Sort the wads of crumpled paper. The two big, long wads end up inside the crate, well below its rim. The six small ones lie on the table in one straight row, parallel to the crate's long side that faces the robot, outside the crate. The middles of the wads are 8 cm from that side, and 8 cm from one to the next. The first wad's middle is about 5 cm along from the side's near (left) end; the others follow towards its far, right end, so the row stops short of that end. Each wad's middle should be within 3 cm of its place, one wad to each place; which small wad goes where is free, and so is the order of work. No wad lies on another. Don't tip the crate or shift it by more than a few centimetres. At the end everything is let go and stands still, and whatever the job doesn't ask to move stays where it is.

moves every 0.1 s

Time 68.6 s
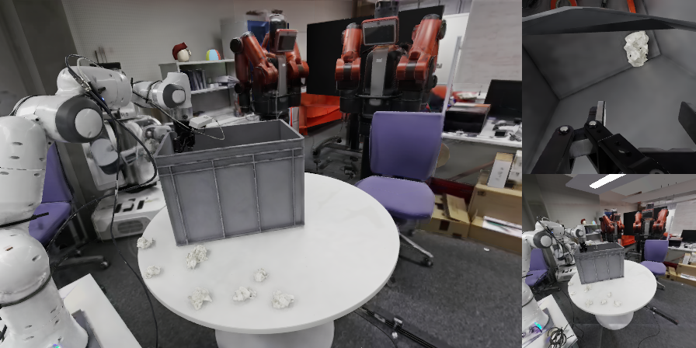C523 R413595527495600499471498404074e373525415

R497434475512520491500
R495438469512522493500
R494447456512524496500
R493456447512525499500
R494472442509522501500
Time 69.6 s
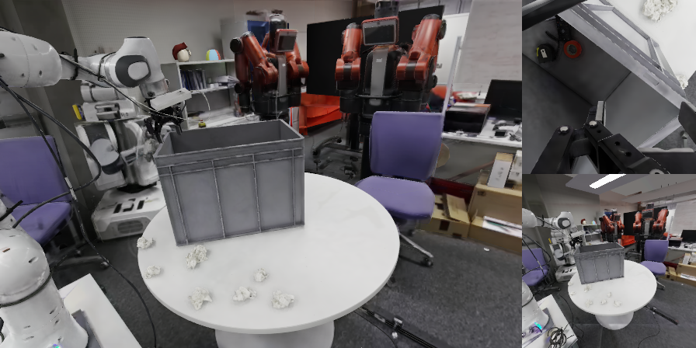C523 R412567498506598518432517429074e352508380

R496511459502512504500
R497508469502510503500
R497512470502511503500
R497517469502513503500
R498523466502515504500
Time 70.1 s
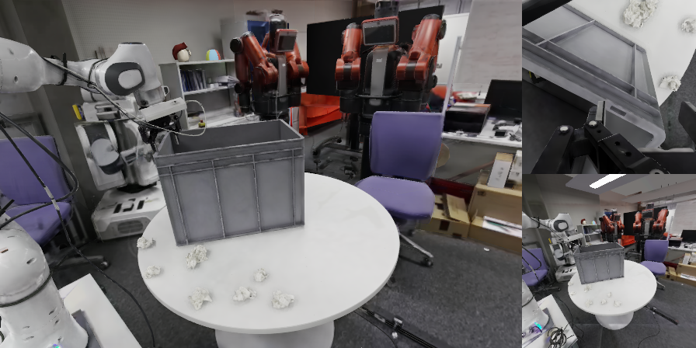C523 R411573483504598519420514441074e345508369

R498517475502511503500
R499521477502513503500
R499525478502515503500
R500531478502516503500
R501536479502517503500
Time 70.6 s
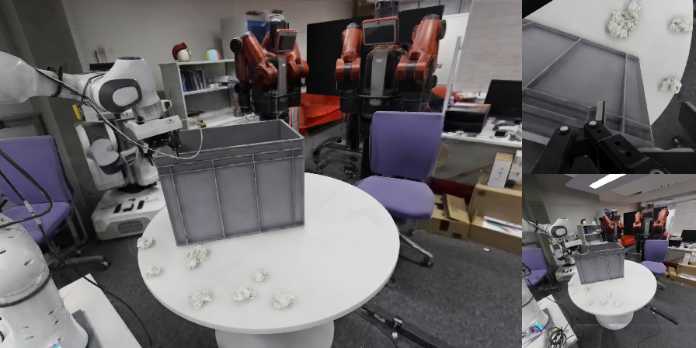C523 R411583472503598519410511457074e340509362

R501539480502518502500
R501539483502518502500
R501541486502518502500
R502542489502518502500
R503543490502518502500
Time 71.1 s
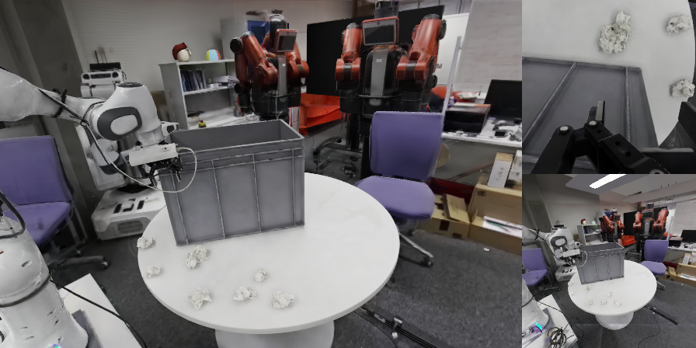C523 R412600465503598521402508479074e337510360

R502529495502513501500
R503529498502512501500
R503532500502513501500
R504539500501515501500
R504531501500512501500
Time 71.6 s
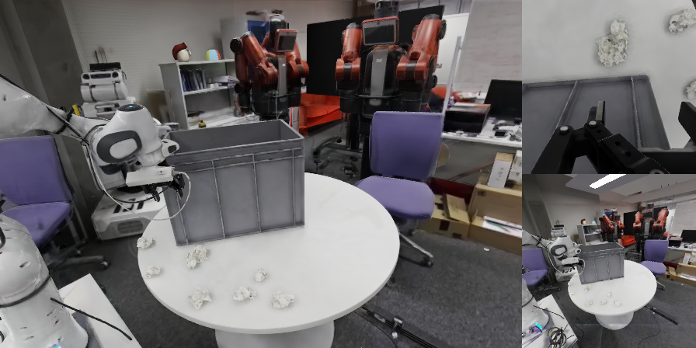C523 R412612461505597523400506495074e337510360

R505534503500512501500
R506537504501513502500
R507543504501514502500
R506535505500511502500
R506537505500511502500
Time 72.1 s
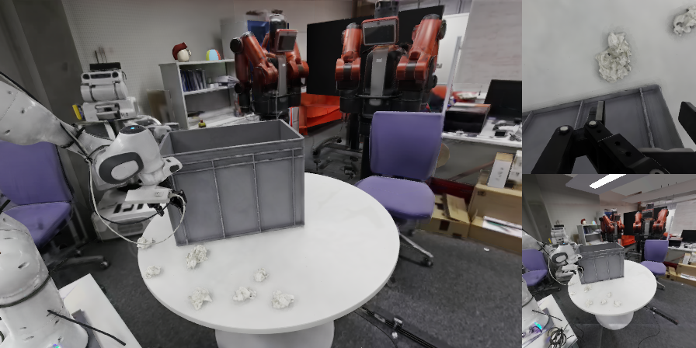C523 R413627458507597523401504513074e341509366

R506538506501512502500
R507544506501513502500
R506536506500509502500
R505538508500509502500
R506541509500510502500
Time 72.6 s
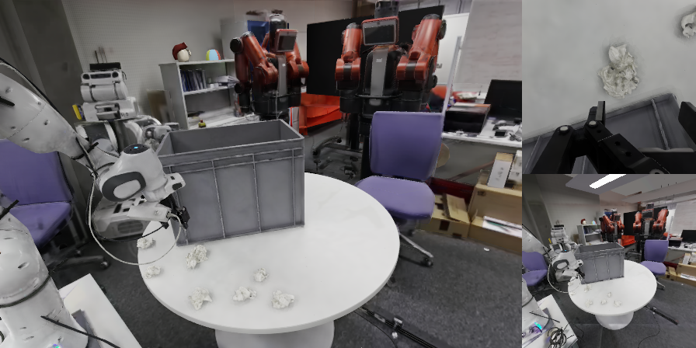C523 R414640456508597523404502528074e348508374

R505544510500510502500
R504538510500508502500
R503535512500506502500
R502531514500504501500
R501528516
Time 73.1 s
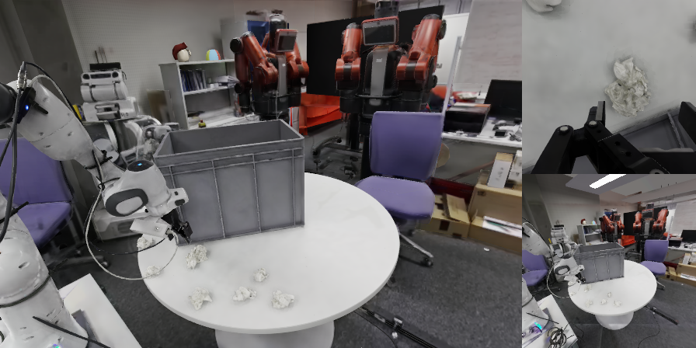C523 R416653455510597522408501538074e357509383

R500525517500501501500
R501521517
R502518518500500501500
R503515519
R502514519
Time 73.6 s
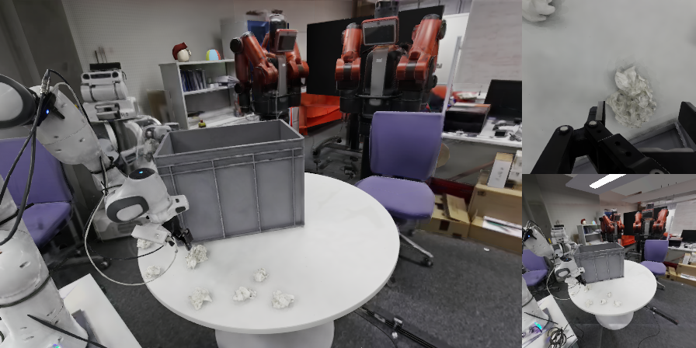C523 R416659454511597521409501541074e361511389

R501514519501499501500
R501515519
R502512519
R502509518
R503507517
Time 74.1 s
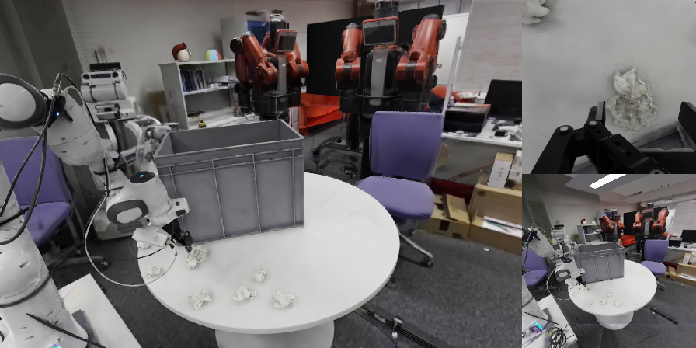C523 R415661455511597521409501542074e364512392

R503505517
R503504517
R503504517
R502504514
R502505509
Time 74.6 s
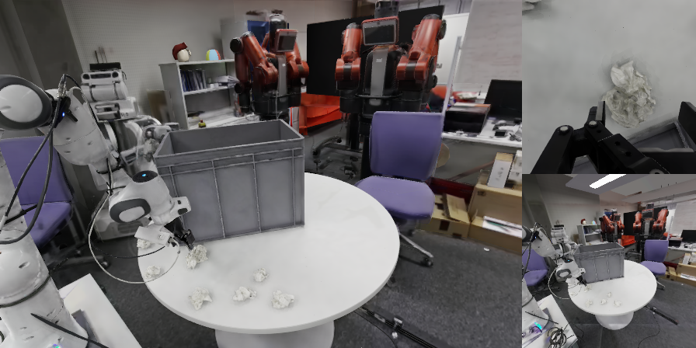C523 R416662458511597522409501541074e365513394

R501504504
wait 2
R499498499
R499497499
R499497499
R499497499
R499497499
R499497499
R499497499
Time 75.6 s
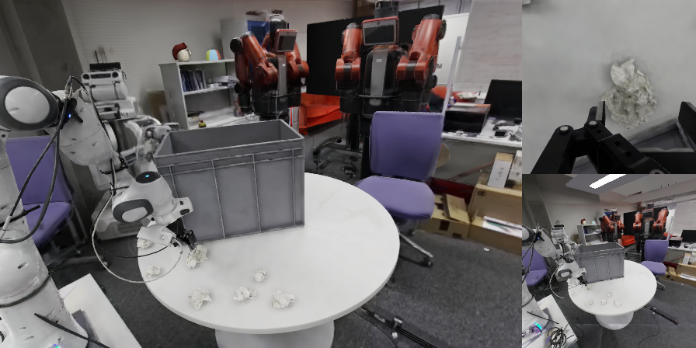C523 R417663459510597522408500540074e367513395

R499497498
R498498498
R498499497
R497500497
R497501497
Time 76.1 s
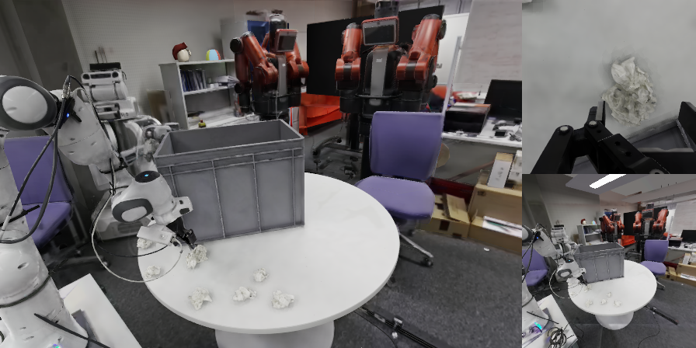C523 R417663459510597523408500540074e366513395

R498501498
R498500499
hold
hold
hold
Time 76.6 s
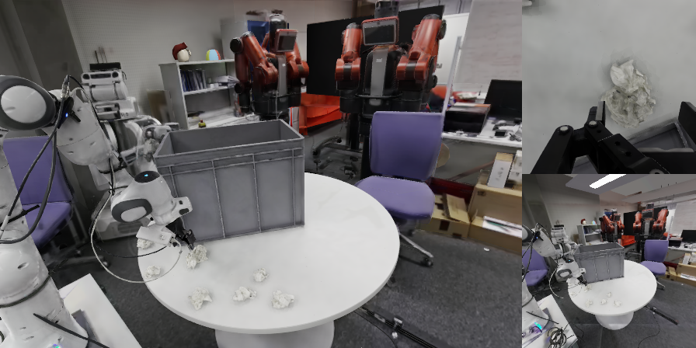C523 R416663459510597522408500540074e366513395

hold
hold
R501510503500501500514
R501519506500501500514
R503533510500501500512
R507542513
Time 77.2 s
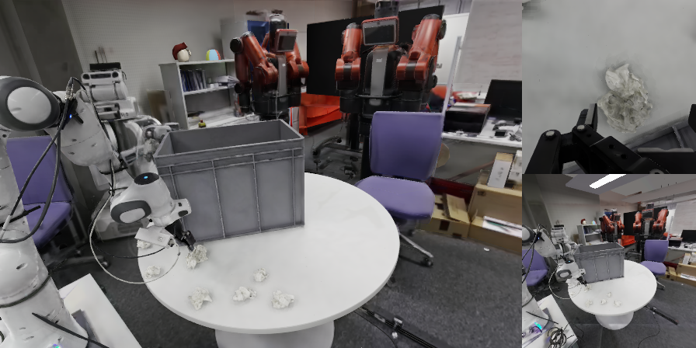C523 R414664459509597522409499541088e367514396

R511545514
R512538513
R512534513
R512529513
R511526512
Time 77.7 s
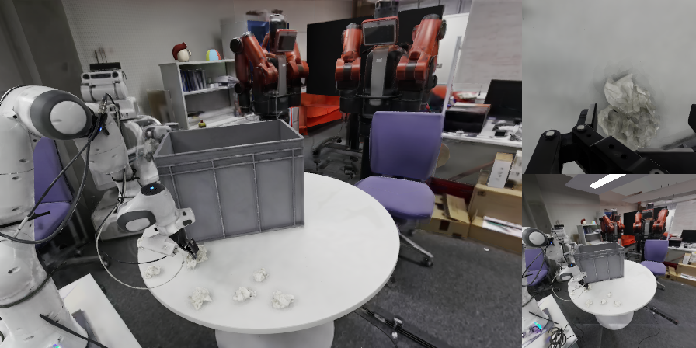C523 R415676461508597521409499541088e378521404

R510524511
R509521510
R509520509
R509518509
R509518509
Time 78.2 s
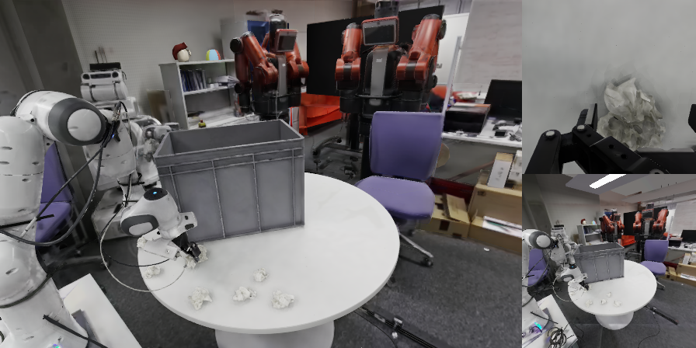C523 R416681462508597521409499541088e383524407

R509517509
R508515508
R507512507
R507510506
R507508506
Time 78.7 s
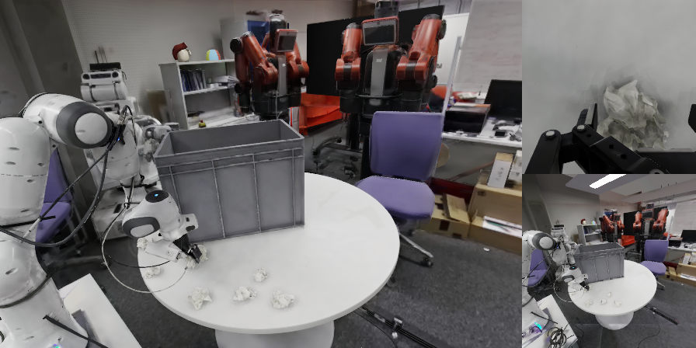C523 R416683463508597521409499542088e386526409

R507508506
R507507506
R506508504
R504506503
R502504502
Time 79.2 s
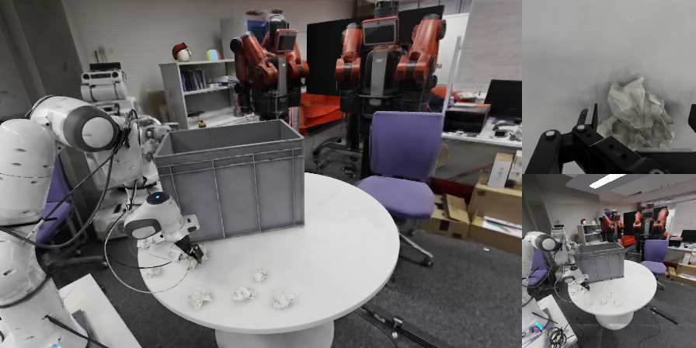C523 R418684464510597522409500541088e388528409

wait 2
R499497500
R500497499
R500498498
R500498498
R500498498
R500498498
R500498498
R500498498
R500498498
R499498498
R499498498
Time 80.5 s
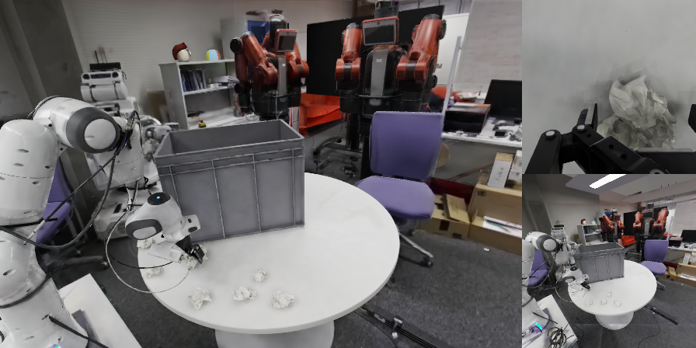C523 R419685465510597522409500541088e389529410

R498499498
R498499498
R498500499
hold
hold
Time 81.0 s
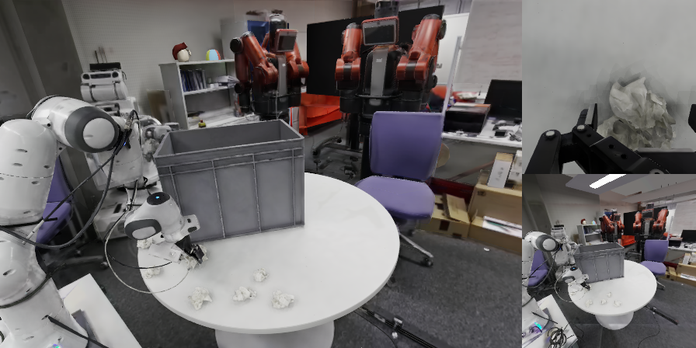C523 R418685464510597522409500541088e388529410

hold
hold
R499500501500501501460
R499500501500501501460
R499500501500501501460
R499500501500501501460
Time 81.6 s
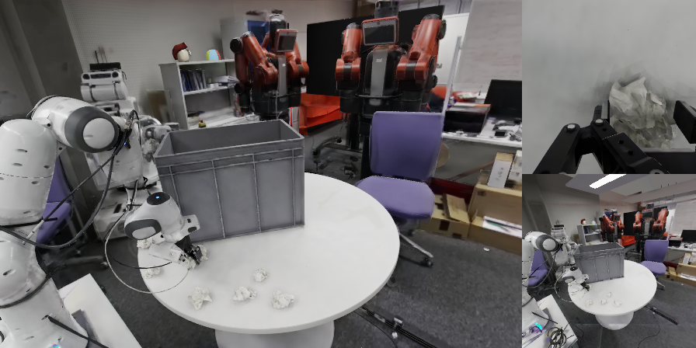C523 R418685464510597522409500541061e388529409

R499500501500501501460
R499500501500501500460
R499500501500500500460
R499501500500500500460
R499501500500500500460
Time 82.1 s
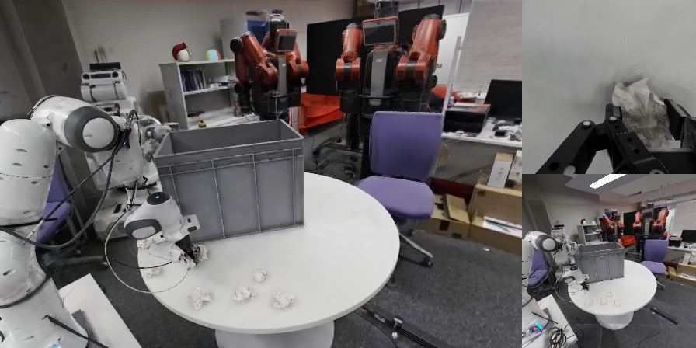C523 R418684464510597522409500541046e388528409

R499501500500500500460
hold
hold
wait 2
R499489500
R500476499
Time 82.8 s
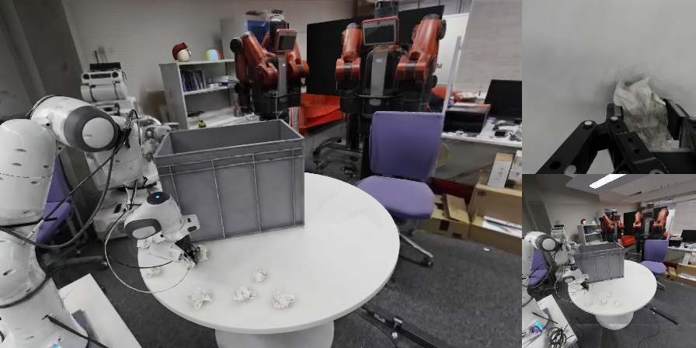C523 R418684465510597522409500541044e388528409

R501454497499500502490
R505434495
R506418494500500502490
R504410493501500503490
R500410490501502504490
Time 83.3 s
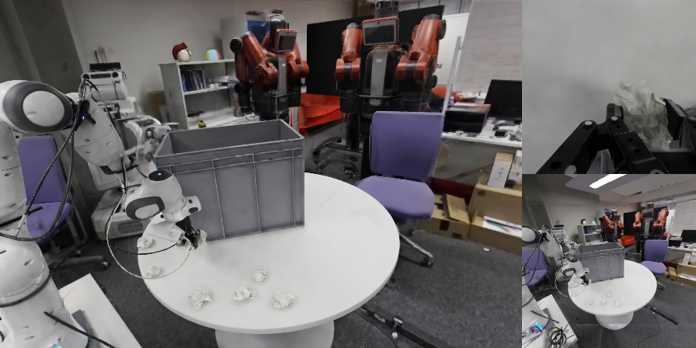C523 R420666465507598521409497541044e371516400

R499414487501504504490
R498417489501507504490
R497419492500509503490
R497420495500510503490
R499420497500512503490
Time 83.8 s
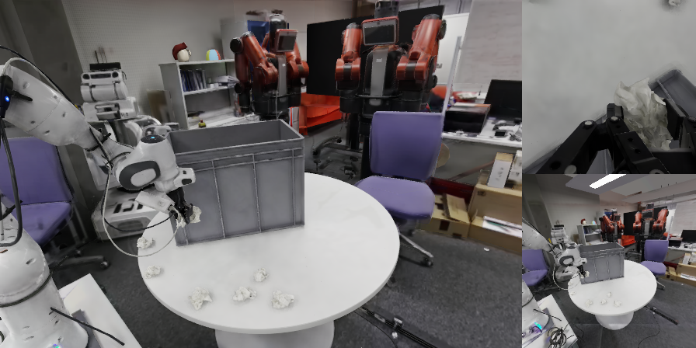C523 R418636464502598521413492548044e354508377

R501419499500513503490
R502419501499514503490
R502420503499514503490
R502420505499514503490
R502421508498515503490
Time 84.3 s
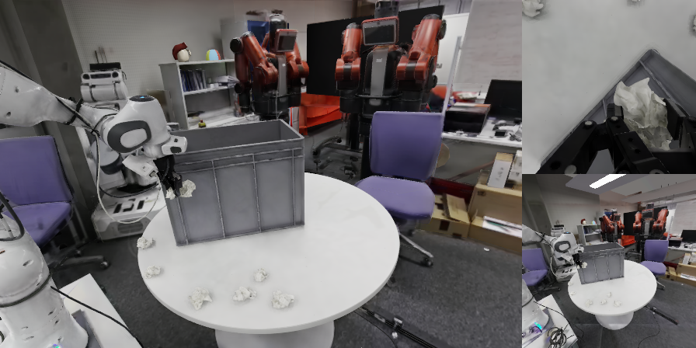C523 R415604464499598521424486564044e341509363

R503422510498516503490
R503423514498516503490
R504424518498516503490
R504427526498517503490
R505430533498518503490
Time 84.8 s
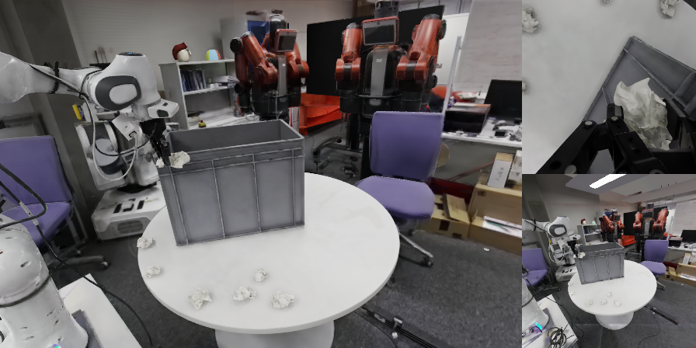C523 R412576469499598520440483578044e338509361

R506438546497518503490
R508446557497517502490
R511463562497514502490
R514478563498512501490
R515487562498510501490
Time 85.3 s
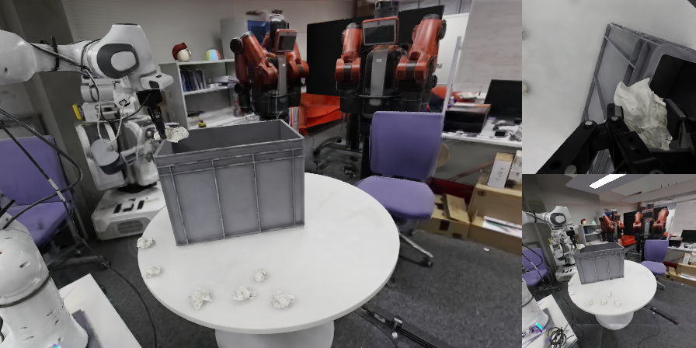C523 R410560486502598519457483589043e344508371

R516493545499507501490
R514498544499506501490
R514501546499506501490
R512504551499507501490
R511503543499505501490
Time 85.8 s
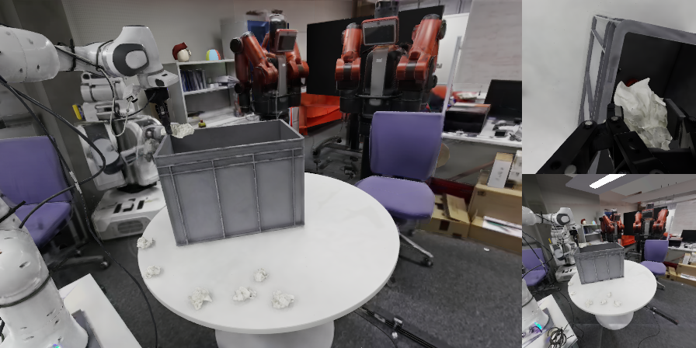C523 R411560500503598518466484593043e352509382

R512510544498505502490
R512515545498506503490
R512520549498507504490
R510516540498505503490
R511521538498505504490
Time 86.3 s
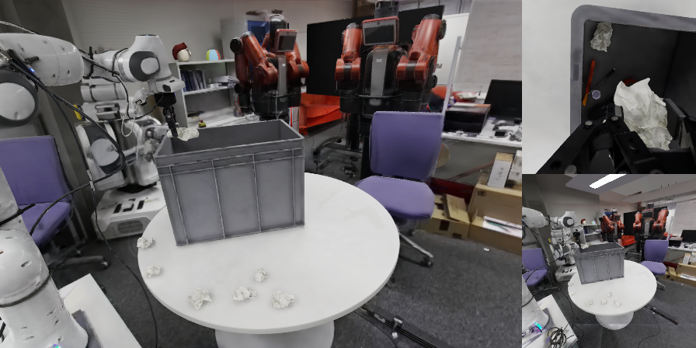C523 R412567512502599515474486596043e361512393

R511525538497505504490
R511530539497506505490
R510524533498504504490
R511528532497505504490
R511531532497505505490
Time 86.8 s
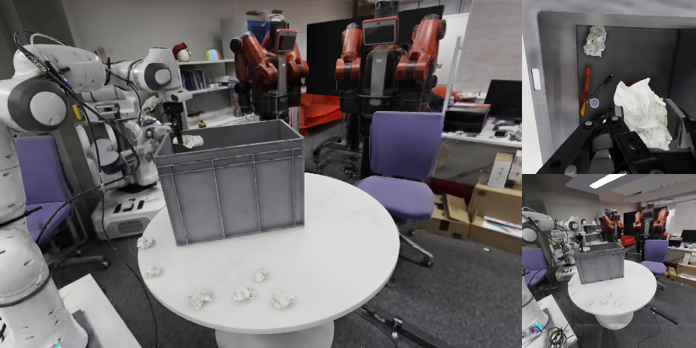C523 R413577521498599512482488598043e367516402

R511535533496506505490
R510528528497504504490
R511531527497504505490
R511534526497505505490
R512539527496505506490
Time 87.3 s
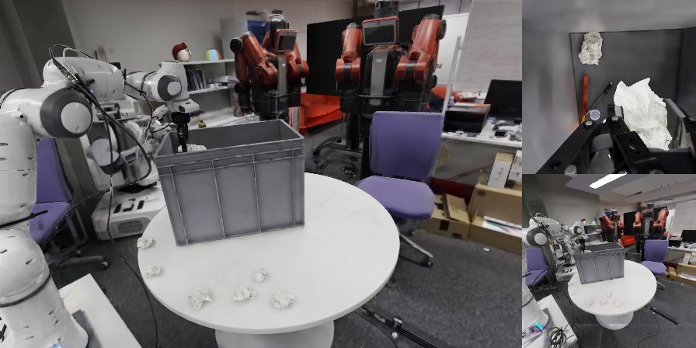C523 R414587527494599508488491599043e373522411

R511531523497504505490
R510534524497504505490
R510536525498504505490
R509541526498505506490
R509532522499504505490
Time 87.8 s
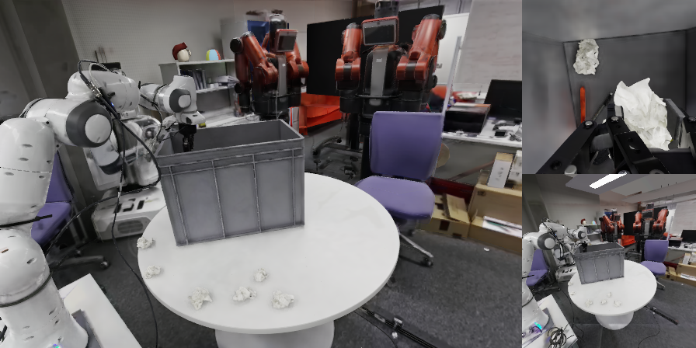C523 R415602534487599504495496600043e378530419

R507535522500504506490
R506537524501504506490
R504542526502505508490
R504533524502504506490
R504536526504505507490
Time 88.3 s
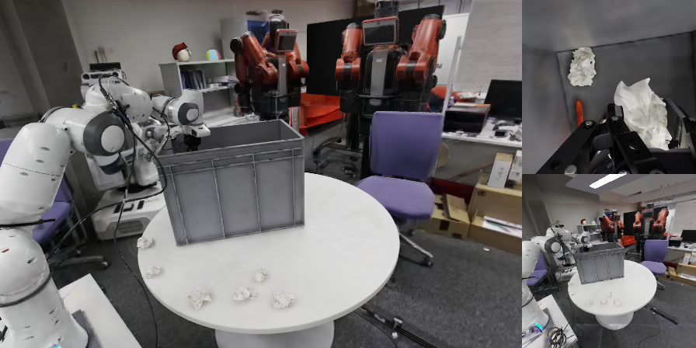C523 R414615537481598501499498600043e382537425

R503538528505505508490
R501543529506506509490
R503534525506505507490
R502537525507505507490
R501538525508505508490
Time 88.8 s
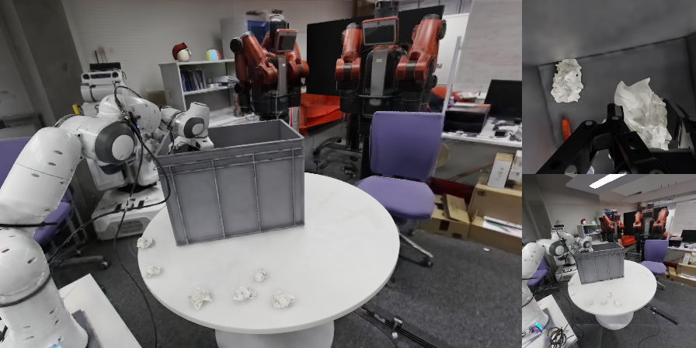C523 R412628543473596506504495600043e385544429

R499543526508505510490
R501534520507504508490
R499537520508504509490
R498538521510504510490
R497540521511504510490
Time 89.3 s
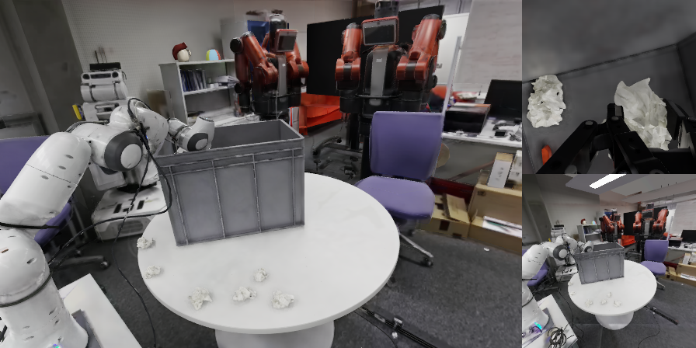C523 R409641548465593512510491599043e388550432

R499535516510503509490
R500532514509502508490
R500527512509502507490
R500523512509502507490
R500521511509502506490
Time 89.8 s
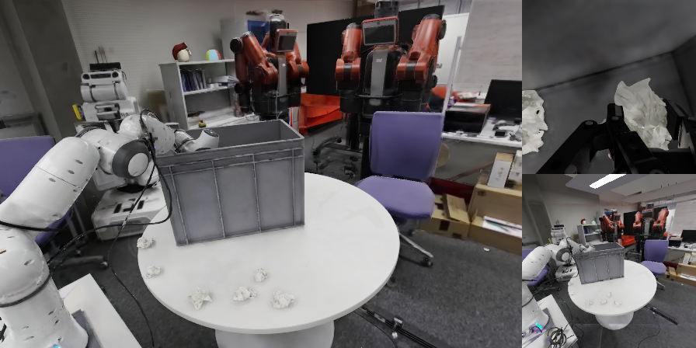C523 R406651552458589519514486598043e391555433

R502518509508502505490
R503516508508502504490
R504514507507502504490
R504513507507502504490
R505513507506502504490
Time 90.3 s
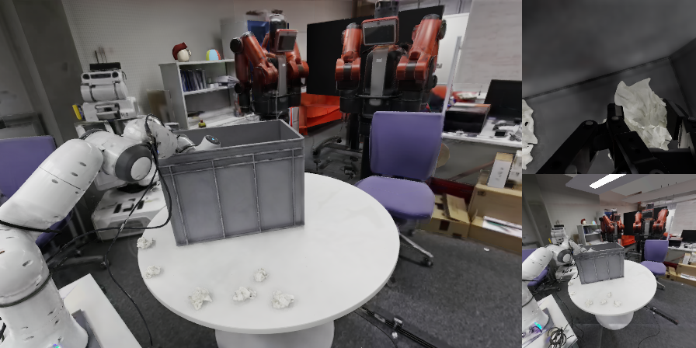C523 R404655553455586523516482597043e392557433

R505513507506502503490
R506511506506501503490
R506508506506501502490
R507506505505501502490
R508505505505502501490
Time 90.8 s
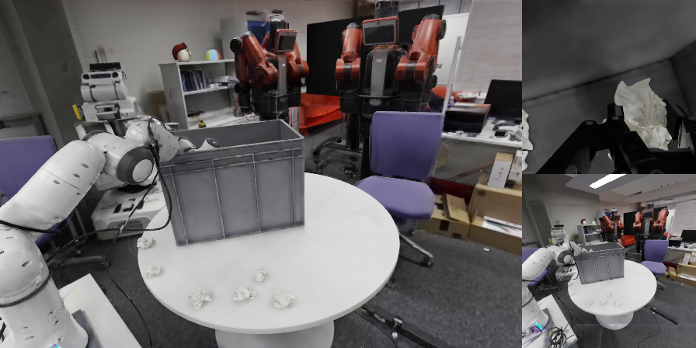C523 R403657554453585524516481597043e393559433

R508504504505502501490
R508505504504501501490
R507505502503501501490
R505504502
R502502502
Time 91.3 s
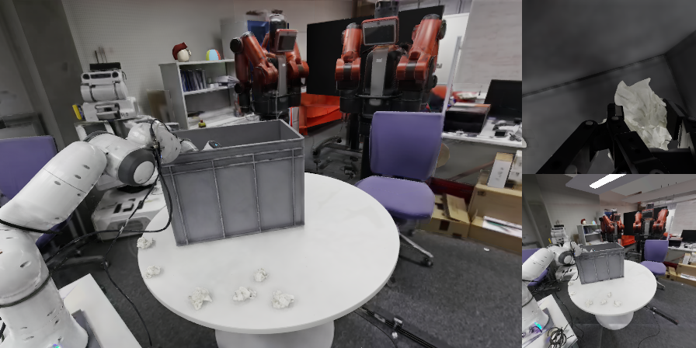C523 R406659554453584528518478596043e394560433

hold
R499499501
R499498501
hold
hold
hold
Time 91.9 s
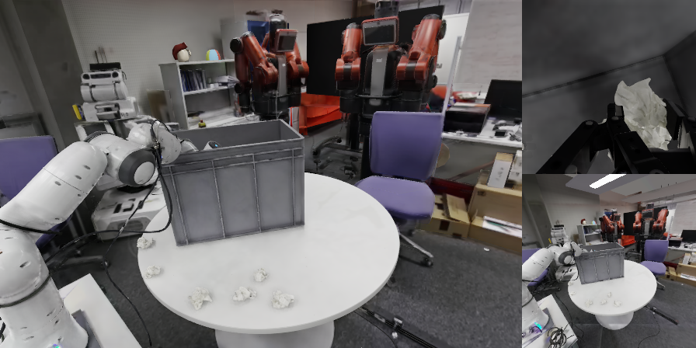C523 R405659555452583529518477596043e395560433

R501499500500500500535
R501499500500500500535
R501498500500500500535
R501498500500500500527
R505486497498499497518
